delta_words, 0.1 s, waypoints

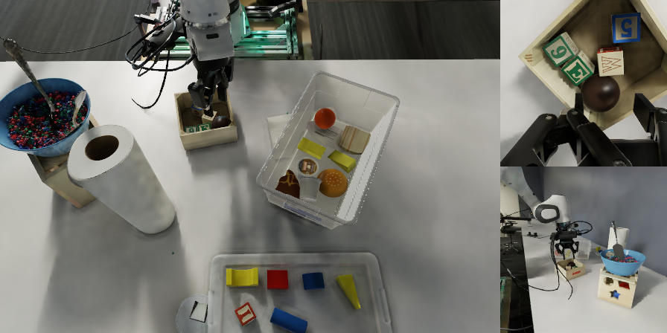R -88 582 478, -1 99 -17, 48 15 86, 55. Camera 670, -1 88 48, 100 1 0

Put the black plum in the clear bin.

R left 1 down 24 near 6 cw 1
